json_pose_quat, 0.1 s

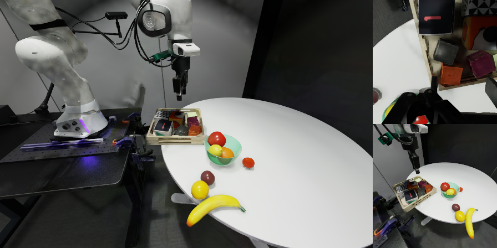R 450 -54 234, 1 1 -100, 37 93 1, 66. Camera 394 -641 478, 11 82 -56, 99 -13 0
{"arm": {"position": [0.450, -0.054, 0.234], "rotation": [0.002, 0.187, 0.982, 0.005], "gripper": 0.066}}

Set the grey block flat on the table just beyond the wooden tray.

{"arm": {"position": [0.448, -0.058, 0.146], "rotation": [0.000, 0.315, 0.949, 0.000]}}
